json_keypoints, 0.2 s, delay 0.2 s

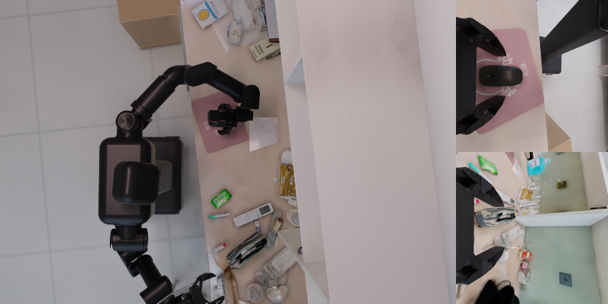R 367 -448 208, 90 36 -24, 37 -93 -3, 94. L 337 277 27, -44 0 -90, 0 100 0, 94. Camera 415 65 2001, -2 3 -100, 100 1 -2
{"right": {"points": [259.4, -491.1, 237.3, 346.3, -394.3, 209.7, 388.3, -500.7, 206.4]}, "left": {"points": [390.4, 277.0, 134.8, 337.4, 333.8, 26.9, 337.6, 219.4, 27.3]}}

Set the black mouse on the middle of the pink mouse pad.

{"left": {"points": [399.9, 276.8, 154.8, 347.3, 333.5, 46.8, 347.3, 219.3, 47.2]}}
